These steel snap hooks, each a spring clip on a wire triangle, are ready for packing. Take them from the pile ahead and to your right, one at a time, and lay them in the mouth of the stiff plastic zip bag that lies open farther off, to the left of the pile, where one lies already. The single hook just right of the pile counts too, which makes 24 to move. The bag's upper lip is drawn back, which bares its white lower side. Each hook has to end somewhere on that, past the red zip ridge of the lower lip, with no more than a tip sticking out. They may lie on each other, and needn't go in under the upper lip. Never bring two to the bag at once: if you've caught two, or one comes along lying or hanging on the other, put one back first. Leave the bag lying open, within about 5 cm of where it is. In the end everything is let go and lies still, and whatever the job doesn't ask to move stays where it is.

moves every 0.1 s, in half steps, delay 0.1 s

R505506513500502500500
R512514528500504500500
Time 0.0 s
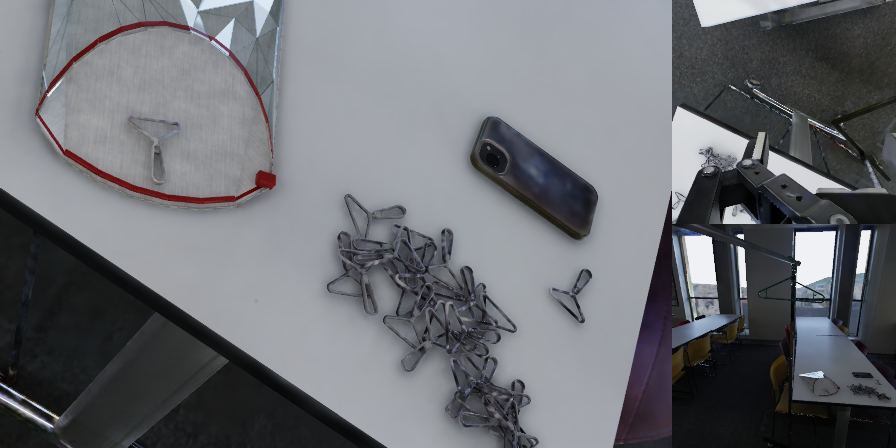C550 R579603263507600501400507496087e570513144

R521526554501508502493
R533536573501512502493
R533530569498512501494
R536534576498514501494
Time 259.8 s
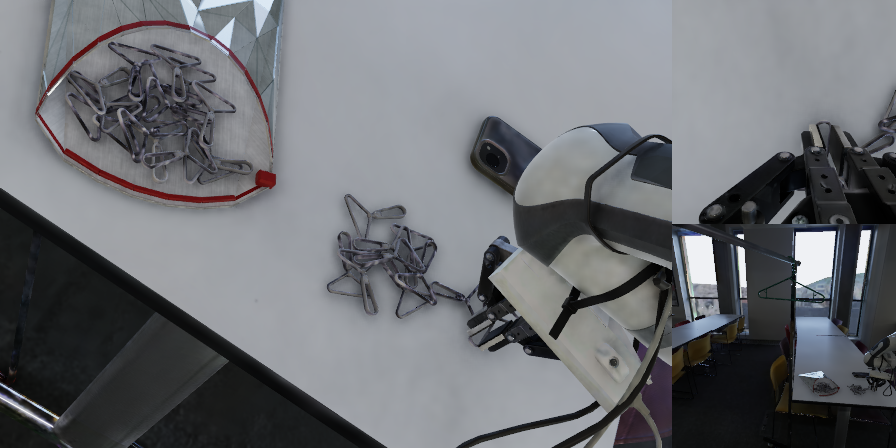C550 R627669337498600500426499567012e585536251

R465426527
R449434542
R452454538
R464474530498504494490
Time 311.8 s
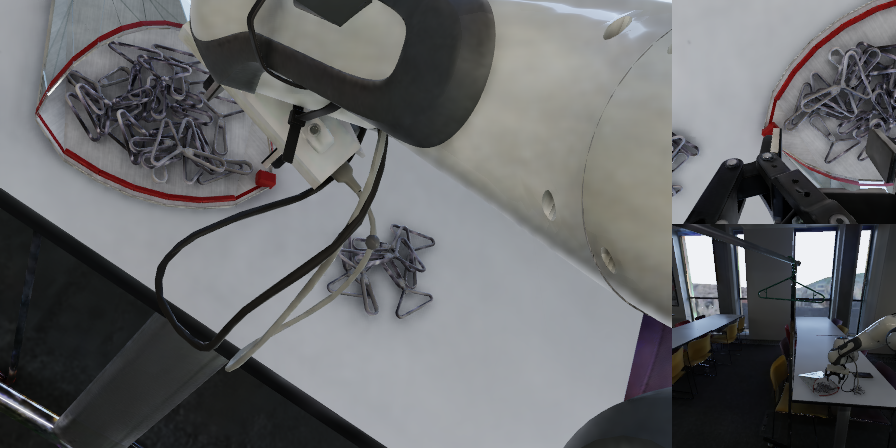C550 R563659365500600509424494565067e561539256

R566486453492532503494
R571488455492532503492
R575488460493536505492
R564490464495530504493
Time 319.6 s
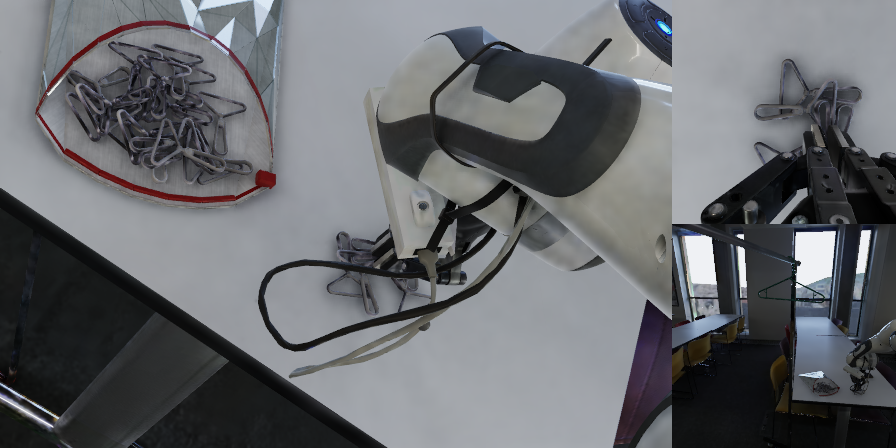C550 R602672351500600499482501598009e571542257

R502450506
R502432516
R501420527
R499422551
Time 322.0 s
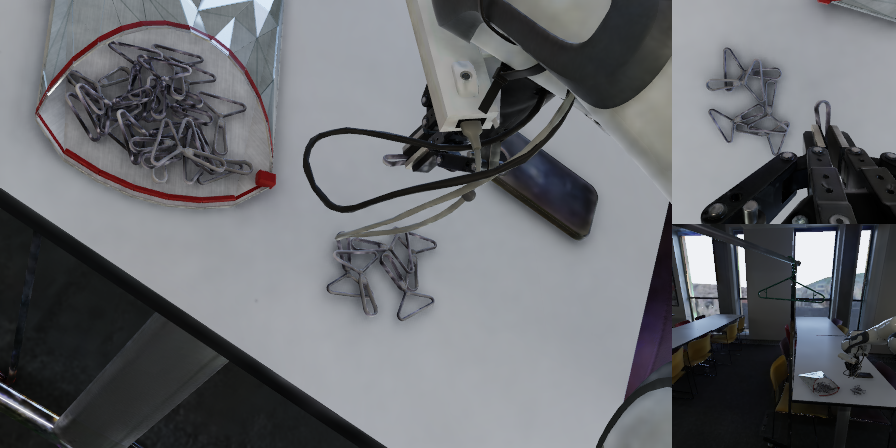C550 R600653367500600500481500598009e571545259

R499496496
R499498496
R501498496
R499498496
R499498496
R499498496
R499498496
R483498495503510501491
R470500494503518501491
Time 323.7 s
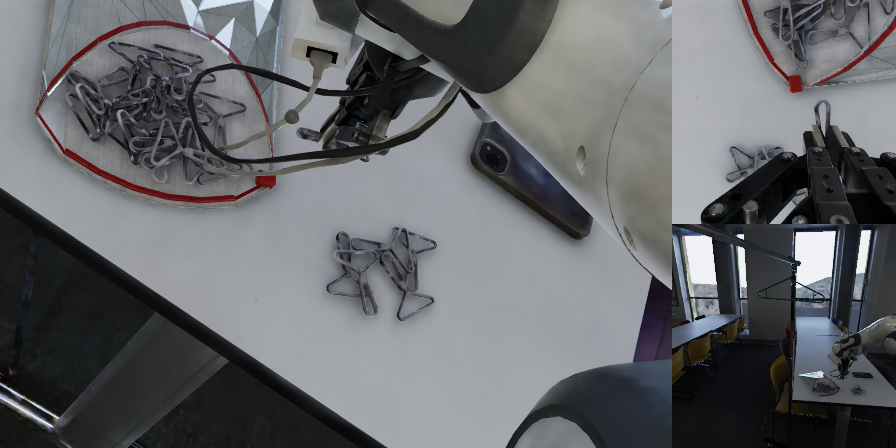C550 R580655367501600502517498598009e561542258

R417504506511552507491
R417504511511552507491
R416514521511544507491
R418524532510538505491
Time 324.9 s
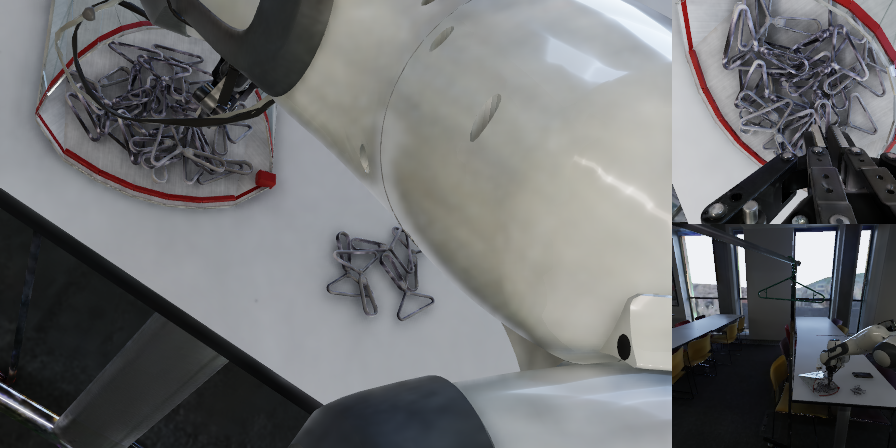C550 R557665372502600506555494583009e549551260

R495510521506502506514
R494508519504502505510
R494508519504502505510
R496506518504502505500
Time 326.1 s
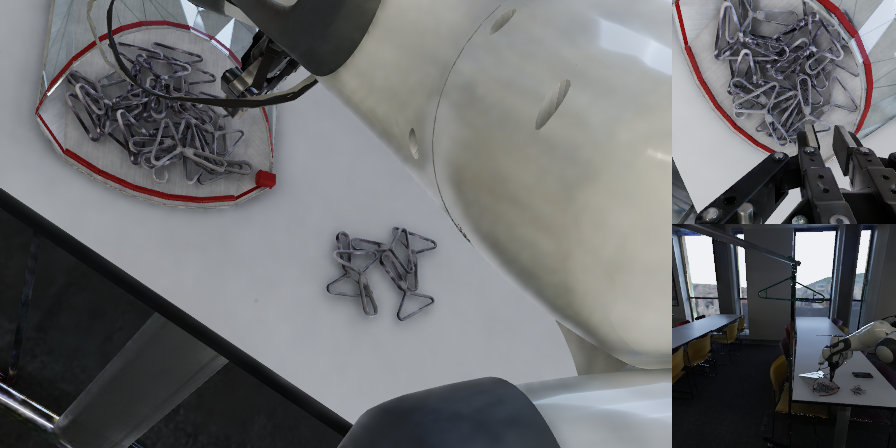C550 R561658371501600508563493578019e550545258

R561484404496536506508
R559488409497536503506
R560492413497536503500
R561492416497538503500
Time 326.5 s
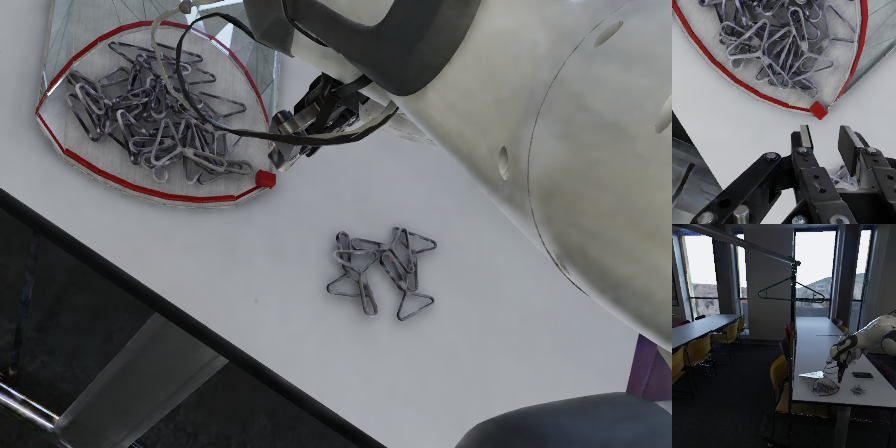C550 R573656361501600505576496565027e552538254

R559494422498536505500
R562494423499536504500
R562496425499538504500
R560496430499536503500
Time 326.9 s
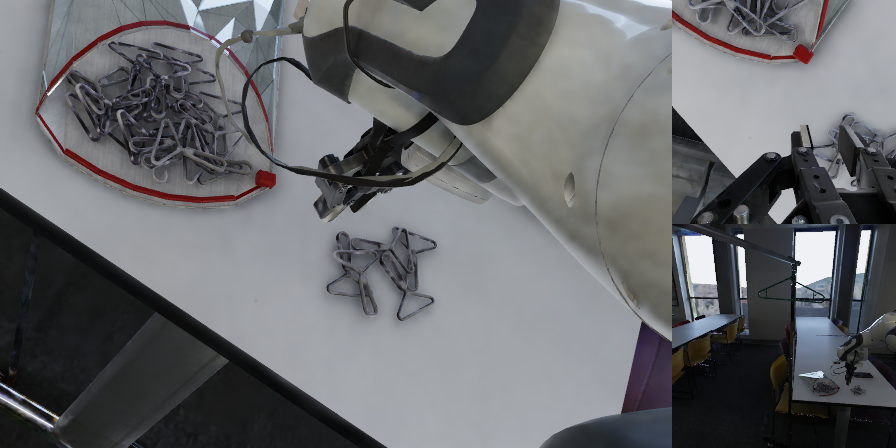C550 R584657352501600502587498550027e554534251

R538494446499526504500
R530494453501522504500
R524494460501520504500
R524494462501518504500
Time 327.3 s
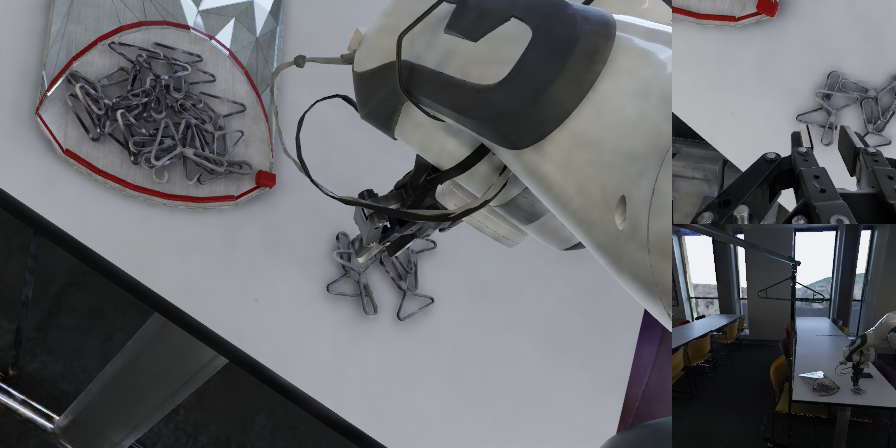C550 R592658345501600500593499537027e556532250

R523492464501516504500
R518492468503514503500
R510490473503510503500
R506490475503508503500
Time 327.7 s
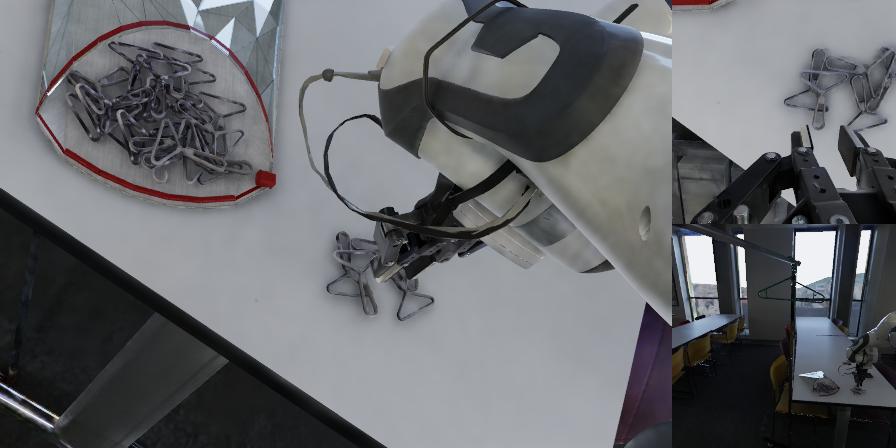C550 R597659342501600499595499530027e557532250

R505490477503508503500
R506490476503510503500
R508490476503510501500
R507490478503508501500
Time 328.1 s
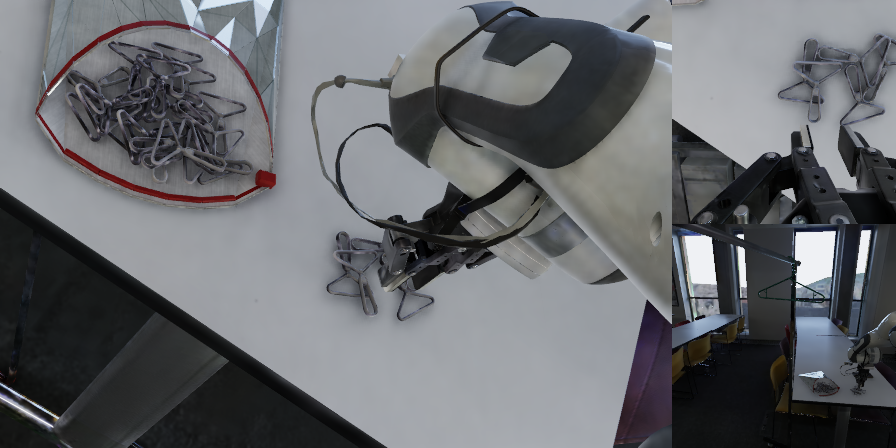C550 R599659340501600499596499527027e557531250

R501490480503506503500
R496488484
R495488485
R493488487
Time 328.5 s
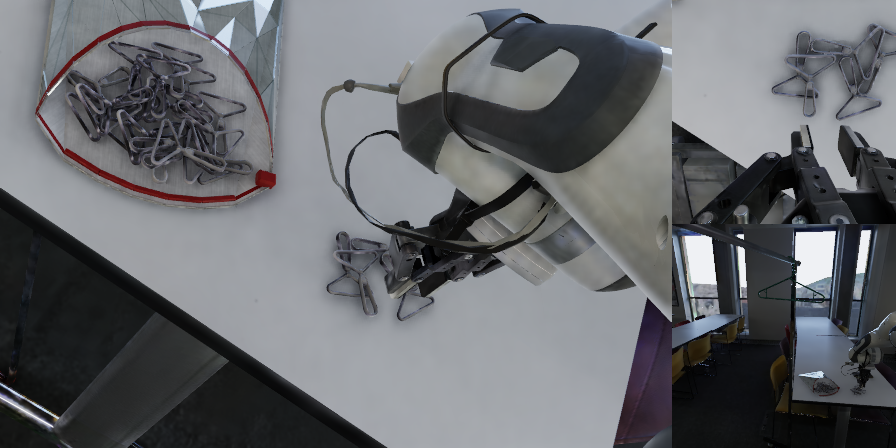C550 R600660339501600499597499524027e558531250

R493488487
R493490487
R492492490
R494496494
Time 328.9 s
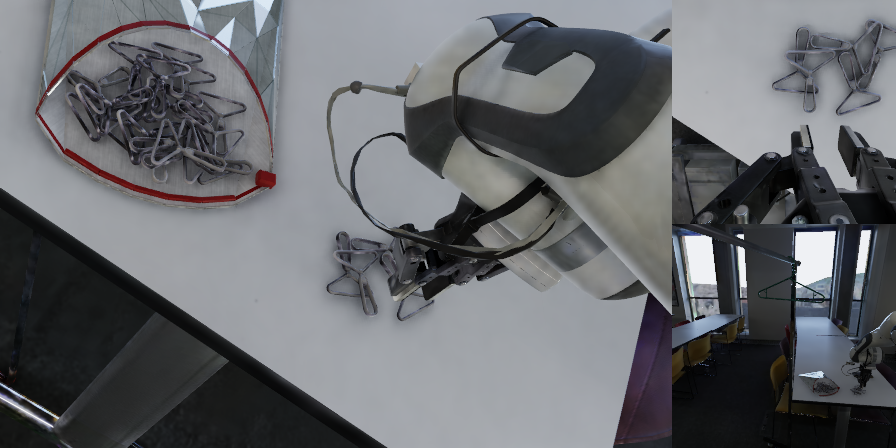C550 R600658338500600500597500523027e558530248

R494500500
R496502501
R499504504
R501504504
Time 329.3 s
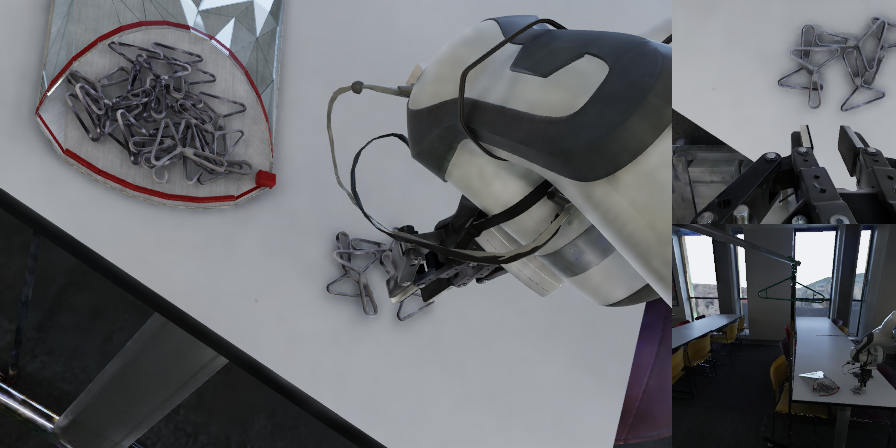C550 R599658337500600501597500523027e558528247

R503504503
R503504503
R503504503
R503504503
R503504503
R503504503
R503512503
R504522505
R504536505
R503546508
R505552507
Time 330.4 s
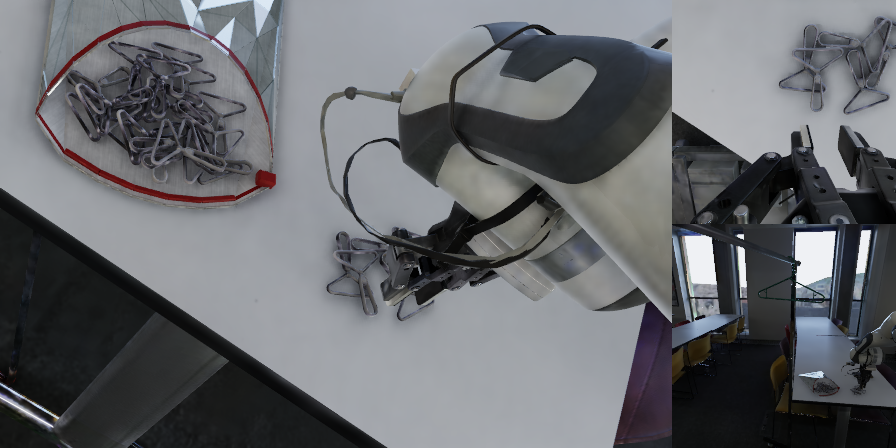C550 R599660337500600501597500523027e558529248

R505550509
R504542511
R505534513
R503528514
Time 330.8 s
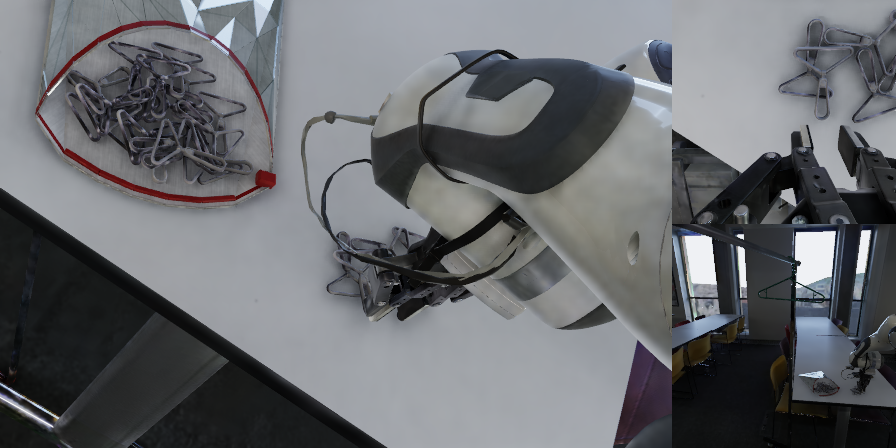C550 R599667337500600500597500523027e558533251

R504524511
R504518511
R504518511
R502518512
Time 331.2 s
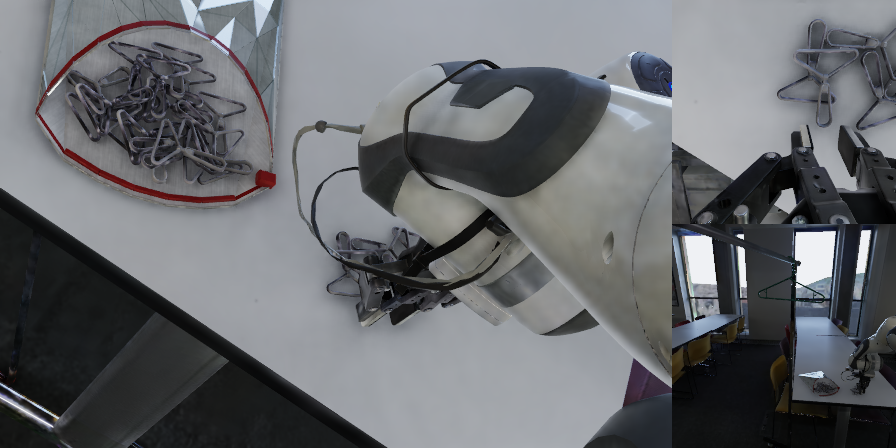C550 R599670337500600500597500523027e558535252

R501516510
R501514510
R503512509
R503510509
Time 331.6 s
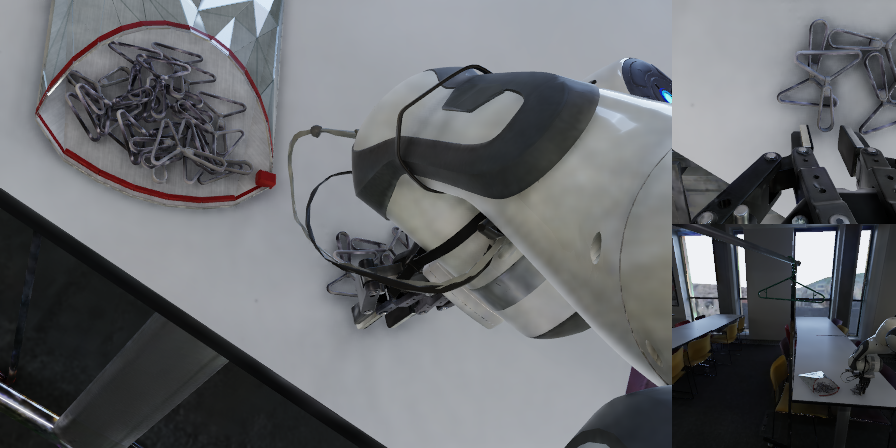C550 R599672337500600500597500523027e558536253

R503506509
R501506510
R501504510
R501504510
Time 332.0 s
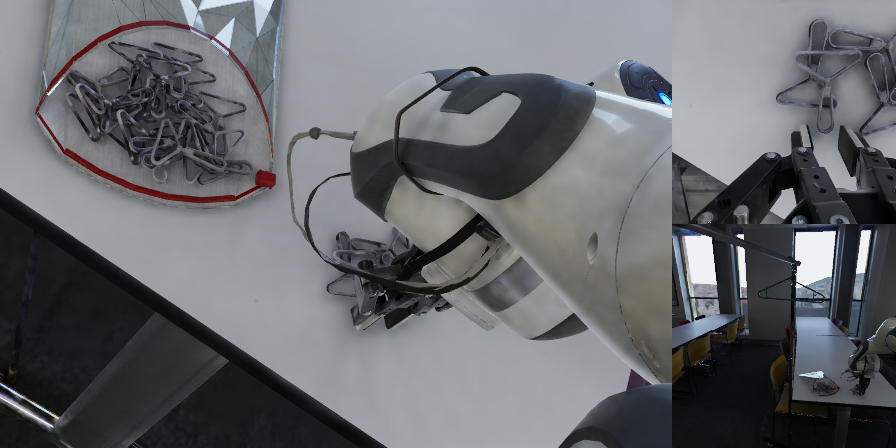C550 R599672337500600500597500523027e558536253

R503504508
R502504506
hold
hold
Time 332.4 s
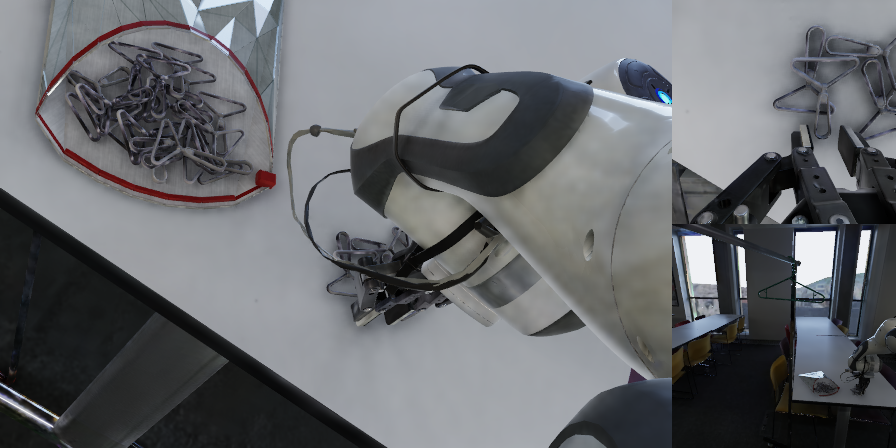C550 R599673338500600501597500523027e559537254

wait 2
R499498496
R499498496
R499498496
R499498496
R499498496
R499498496
R499498496498500501473
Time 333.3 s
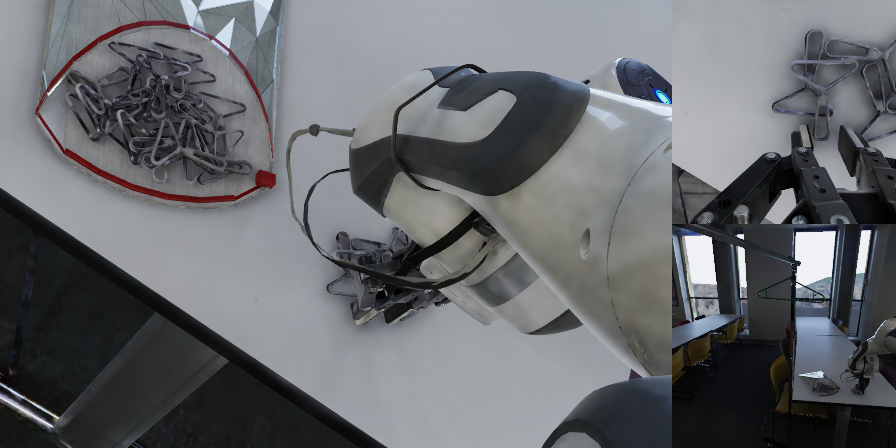C550 R599673339500600501597500524027e559537254

R499498496498500501473
R499498498500500500476
R500496500500500500486
R500496500500500500488
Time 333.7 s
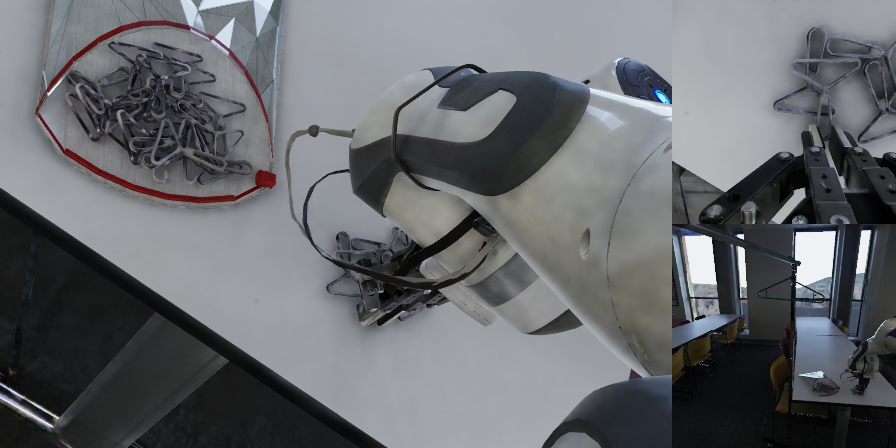C550 R599673338500600500597500524013e559537254

R500496500500500500488
R500496500500500500488
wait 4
R499488498
R501480497
R499462498
R499448498
R483434500
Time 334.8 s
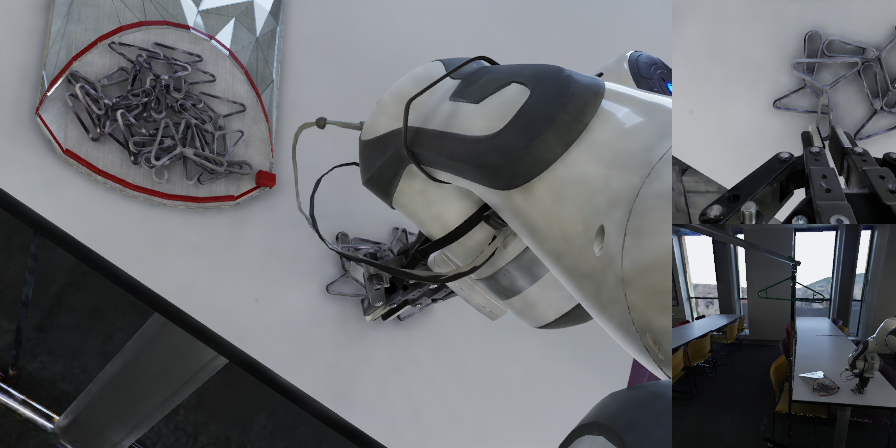C550 R599670339499600501597501523013e559536253

R468424499
R449434499
R442448499
R447466494498502494490
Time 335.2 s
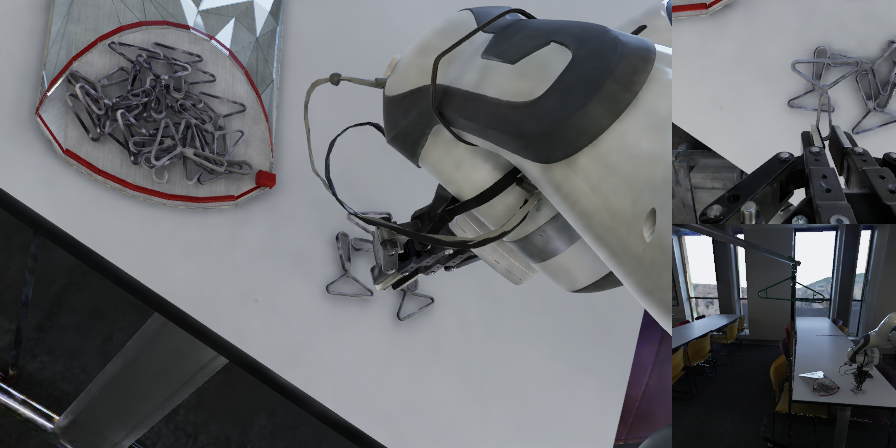C550 R595660341497600502597502525013e557531250

R459480491495504493490
R471486489495504493490
R479490488497504492490
R484490491498504494490
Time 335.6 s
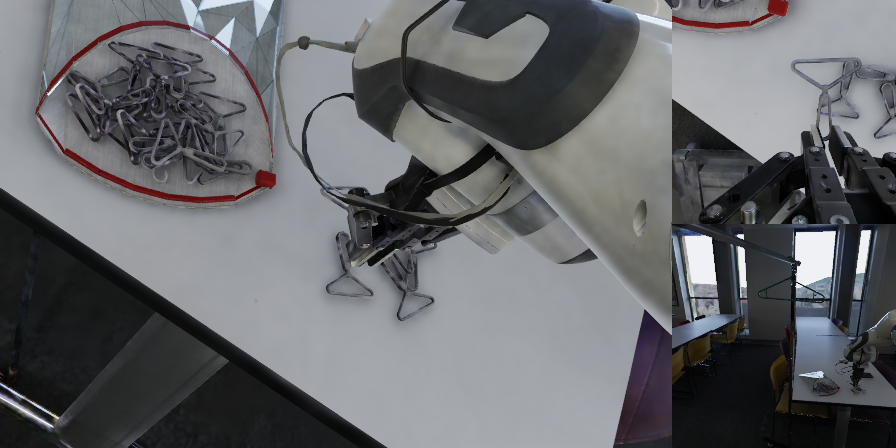C550 R587656342497600501597502526013e555529247

R486490490498504494490
R488490490498504494490
R488488491498504494490
R487488492498504494490
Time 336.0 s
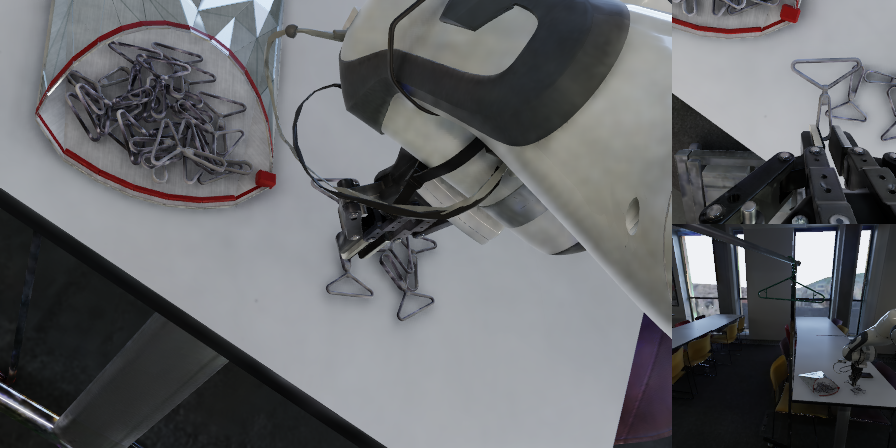C550 R585655343497600501597502526013e554529247

R490492491498504494490
R496494489498504494490
R500498489497504492490
R504498488497506492490
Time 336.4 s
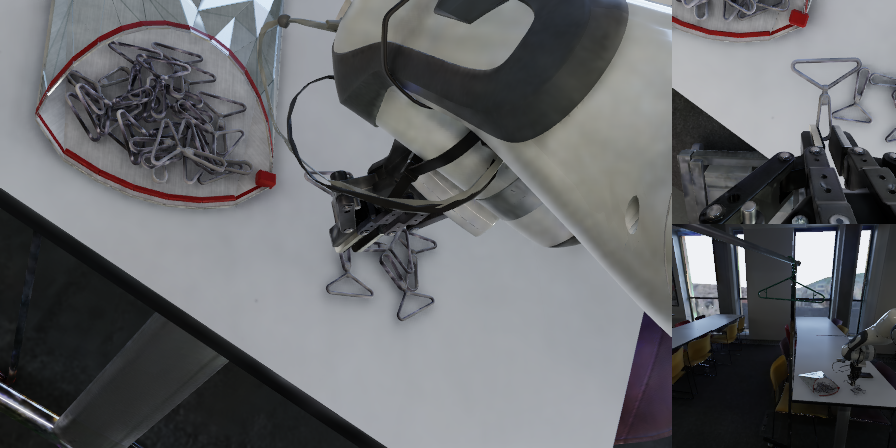C550 R582654343497600501597502526013e553528246

R504498488497506492490
R502500489498504494490
R500500489
R500500494
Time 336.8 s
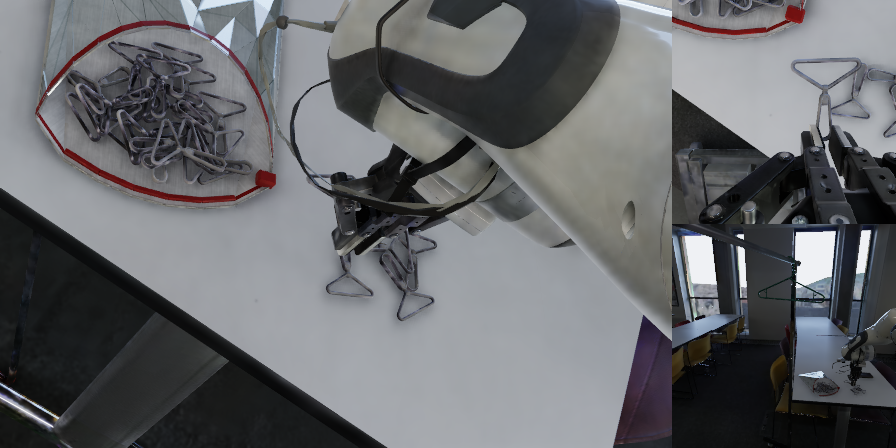C550 R583654342499600500597501525013e553528246

hold
hold
hold
hold
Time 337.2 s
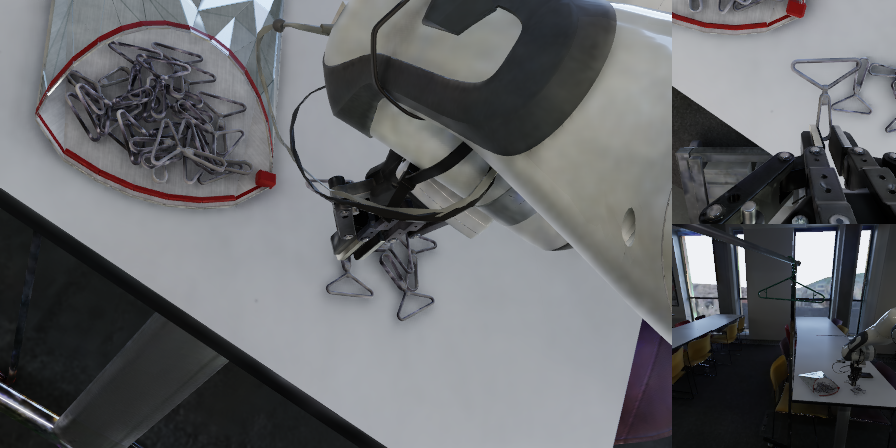C550 R583654342500600500597500524013e553527245

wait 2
R486502507502492499490
R469504513504484499490
R442506523504468501490
R419508529506456500490
R408508535506448500490
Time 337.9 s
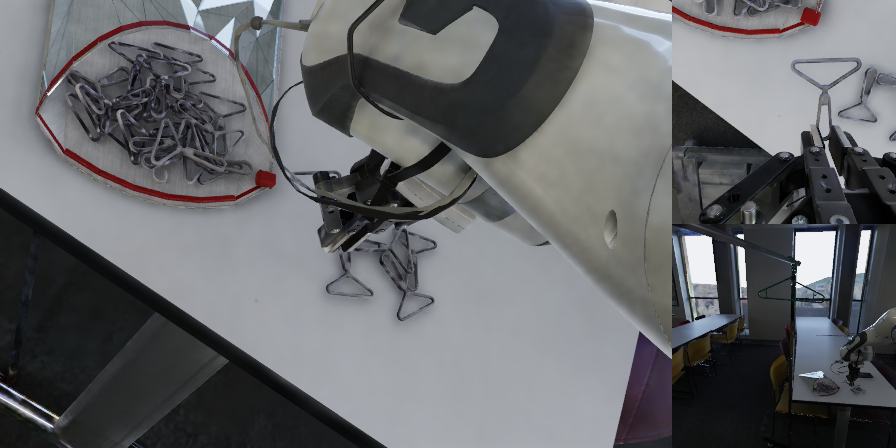C550 R580654343501600501596499529013e552527245

R408508539506444500490
R435506532504458501490
R439508537504458501490
R439510543506454500490
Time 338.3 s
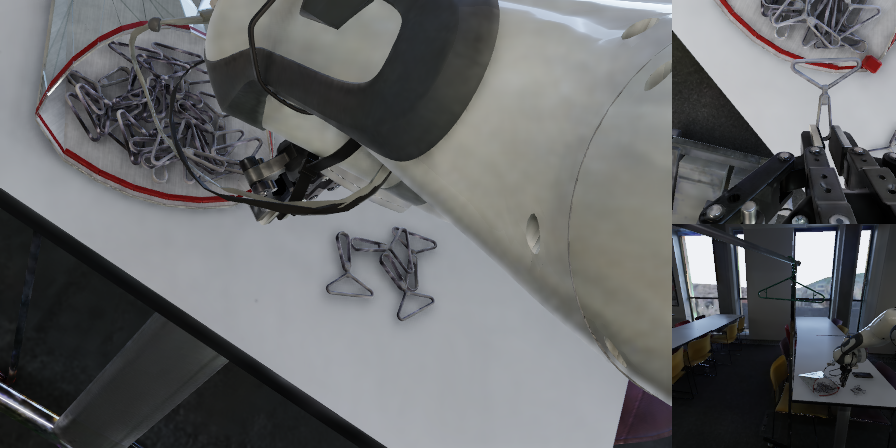C550 R566654346501600504587498550013e548528245

R453512540504462501490
R447518547504460499490
R441522555505454496490
R454526550503462497490
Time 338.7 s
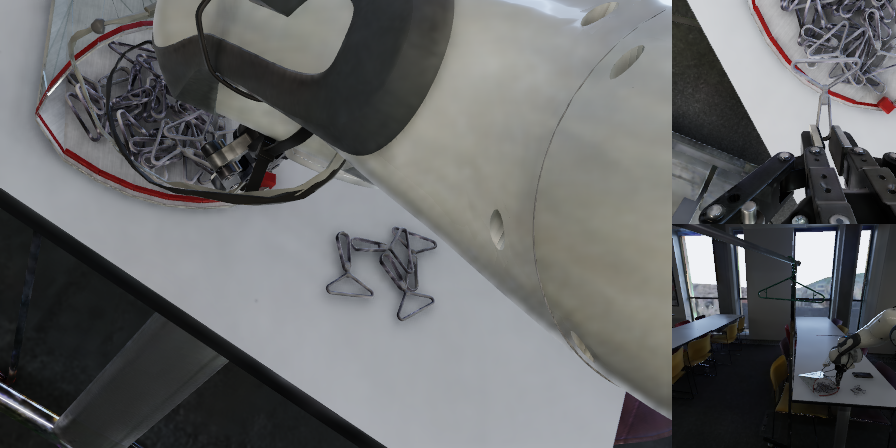C550 R557653349499600506576496565013e547528245

R449534559503464497490
R447542566503464497490
R458540560503470497490
R469560562502478499490
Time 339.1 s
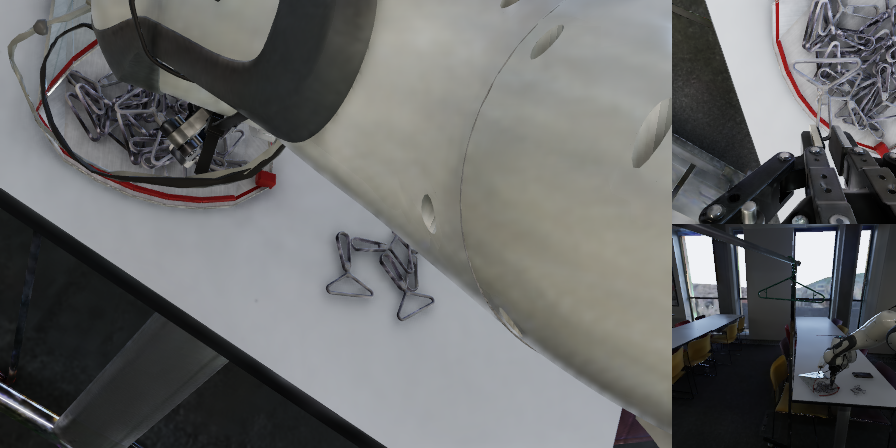C550 R547654355500600509562494578013e545532247

R484580563500486500490
R494578561500490500490
R500572559500494500490
R500558549
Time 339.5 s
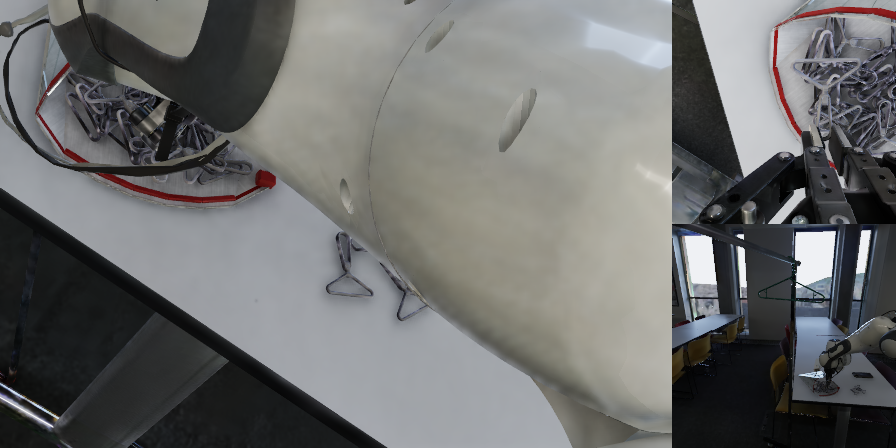C550 R544661360501600509558492581013e544538252

R498544537
R497534527499496504490
R494528519498496505490
R495524517498496505514
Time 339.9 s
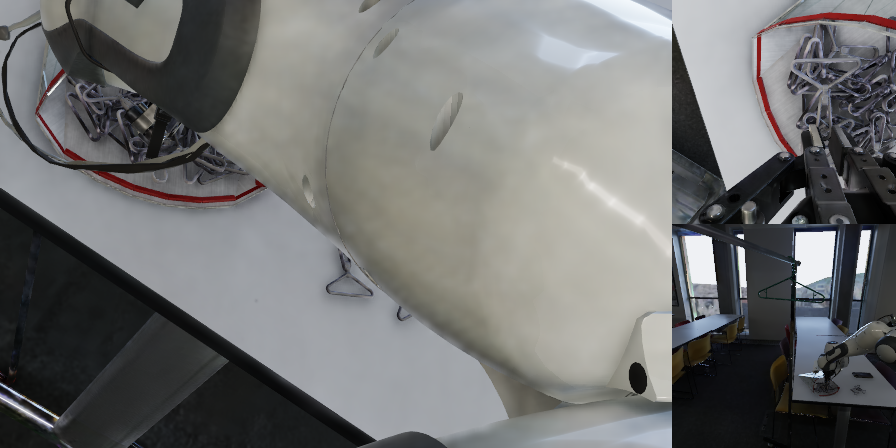C550 R545665364502600510557491581013e543543254

R495522515498496505510
R496520512498496505510
R496520512498496505509
R496506508498496505500
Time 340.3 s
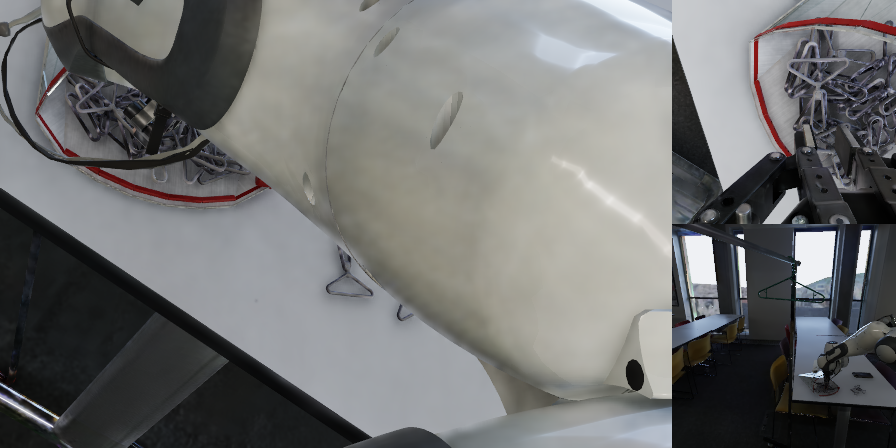C550 R545665365502599510557491581022e544543255

R495492504
R498468488497496503500
R503448471497496503500
R532448459494486502500
